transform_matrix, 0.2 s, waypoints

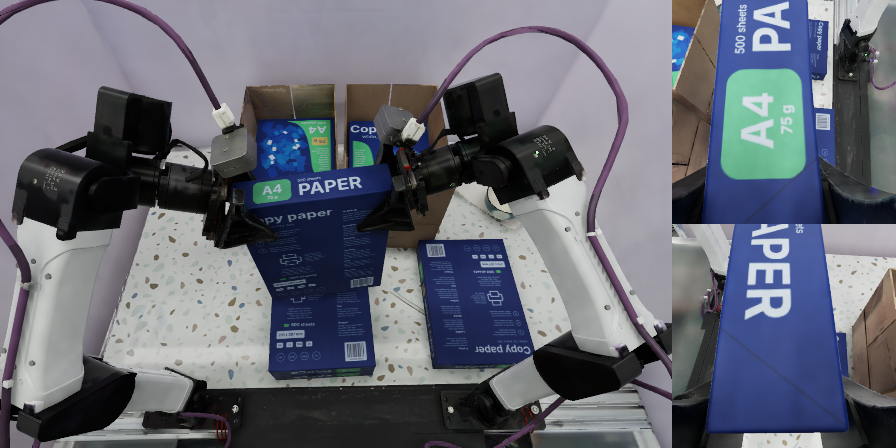R 222 -27 413, -14 95 -28, 99 14 -2, 48. L 205 99 419, 12 -89 -43, -99 -14 2, 48. Camera -80 -1 851, 54 1 -84, 0 -100 -2
right matrix: -0.017 0.990 -0.138 0.222 0.279 0.137 0.950 -0.027 0.960 -0.023 -0.279 0.413; gripper: 0.048
left matrix: 0.080 -0.990 0.118 0.205 -0.427 -0.141 -0.893 0.099 0.901 0.021 -0.433 0.419; gripper: 0.048

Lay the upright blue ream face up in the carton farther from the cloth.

right matrix: -0.105 0.987 -0.121 0.218 0.209 0.141 0.968 -0.029 0.972 0.077 -0.221 0.445; gripper: 0.006
left matrix: -0.037 -0.987 0.155 0.201 -0.362 -0.131 -0.923 0.097 0.931 -0.090 -0.353 0.451; gripper: 0.006
